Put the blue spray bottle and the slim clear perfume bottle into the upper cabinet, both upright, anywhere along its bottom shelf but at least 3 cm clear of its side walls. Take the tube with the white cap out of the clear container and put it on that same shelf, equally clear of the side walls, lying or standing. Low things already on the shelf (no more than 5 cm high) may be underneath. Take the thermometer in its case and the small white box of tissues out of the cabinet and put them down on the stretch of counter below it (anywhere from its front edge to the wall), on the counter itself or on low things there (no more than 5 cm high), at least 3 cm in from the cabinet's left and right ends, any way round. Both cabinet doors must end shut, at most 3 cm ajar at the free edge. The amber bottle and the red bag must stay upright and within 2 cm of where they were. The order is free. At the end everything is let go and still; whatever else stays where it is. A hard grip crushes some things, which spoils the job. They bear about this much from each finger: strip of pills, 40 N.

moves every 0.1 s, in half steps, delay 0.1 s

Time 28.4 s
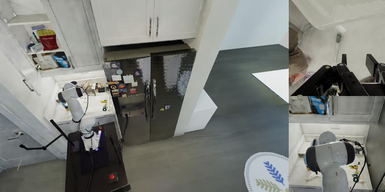C546 R260853583470592526447507415036e322736475

R512452432512474516540
R505458441511472519537
R500460445507470521527
R491462439502464526518
R487460435498460529509
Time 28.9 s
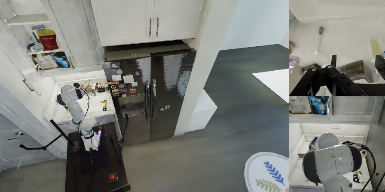C546 R261845570455586524463506407070e328730462

R463482441498460531500
R444506450498460531500
R437530471499472522500
R441544495500484514500
R455536511501494508500
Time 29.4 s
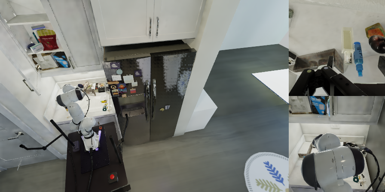C546 R255844557439579509484499401075e330729459

R467524521501498508500
R474508530503500506500
R479502533505502505500
R480498531505502505500
R482500529505502505500
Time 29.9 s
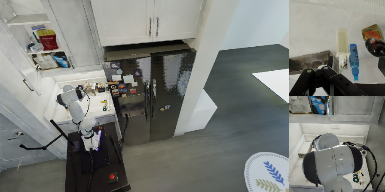C546 R252847556438578506487498401075e329730462

R486504526505502503500
R489506520
R494506511
R496502503
hold
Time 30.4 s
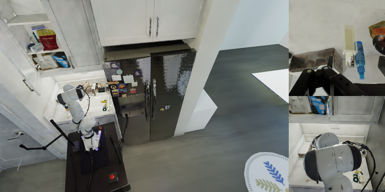C546 R250848559437577508486499401075e328731465

R499496496
R501496496
R501496496
R503496495
R504496497
R504496497
R504496497
R504496497
R503496495
